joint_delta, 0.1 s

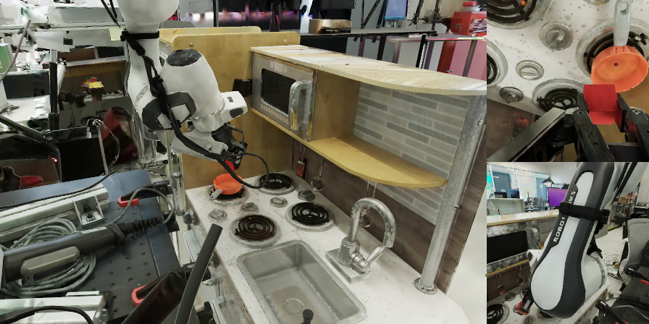R joints 12 49 19 -124 16 201 -35, 546 312 143, 38 31 -87, -64 77 0, 30. Camera 295 -485 534, 31 85 -42, 94 -34 0

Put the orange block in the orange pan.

R526562494575475478477471
